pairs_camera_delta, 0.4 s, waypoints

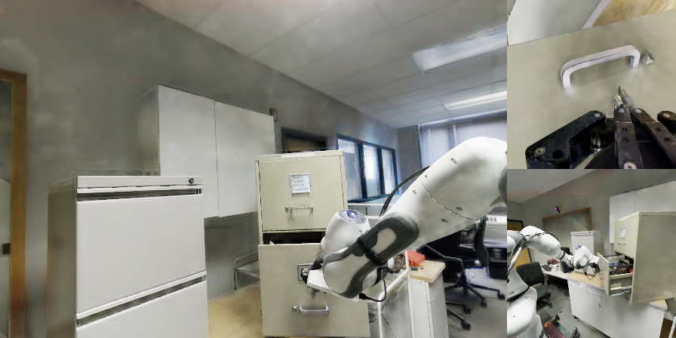R 199 406 814, -16 84 52, -95 -27 15, 0. Camera 628, -5 -100 8

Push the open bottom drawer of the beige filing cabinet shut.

position x=+10 y=+6 z=+80 rotation rx=+0.4 ry=-0.7 rz=-0.3
